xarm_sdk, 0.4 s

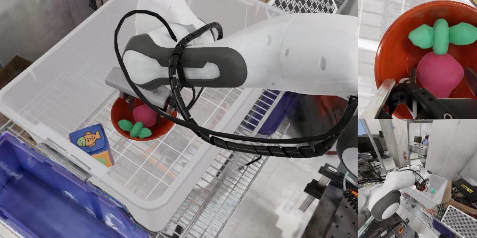R 787 -9 34, 3 21 -98, 97 23 8, 71. Camera 385 388 840, 34 -45 -83, -80 -60 0
arm.set_servo_cartesian([787.5, -9.3, 34.2, 175.2, -11.4, 104.3])
arm.set_gripper_position(683)

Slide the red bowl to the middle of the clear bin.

arm.set_servo_cartesian([787.0, -8.1, 38.0, 175.4, -11.3, 104.3])
arm.set_gripper_position(678)
